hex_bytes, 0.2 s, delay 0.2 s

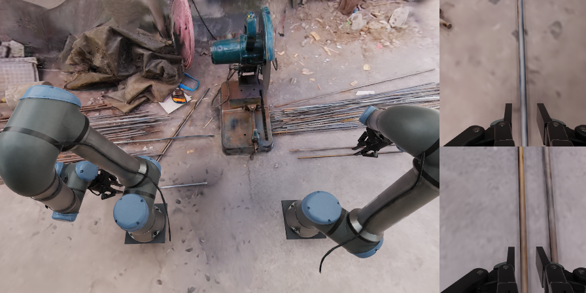R 666 1075 527, -40 92 -1, -2 0 100, 24. L -475 1160 364, 49 87 5, 10 0 -99, 27. Camera 1200, 0 89 46, 100 -1 0

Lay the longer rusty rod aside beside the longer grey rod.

800800800800800800B988B572E6DE7FB80C802B0F
